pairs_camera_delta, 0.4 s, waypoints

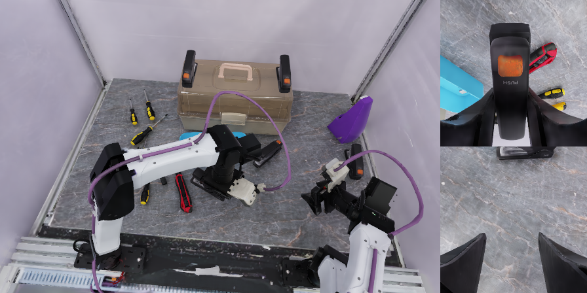R 277 130 786, -51 -38 77, 81 -51 28, 60. L -26 112 790, -3 55 83, -52 70 -48, 29. Camera 854, 1 -55 -83

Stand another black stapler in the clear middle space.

R: position x=-45 y=+27 z=-7 rotation rx=-2.1 ry=-6.7 rz=-5.1 grip=+1 | L: position x=+27 y=+22 z=+41 rotation rx=-0.1 ry=+5.4 rz=+8.0 grip=-29
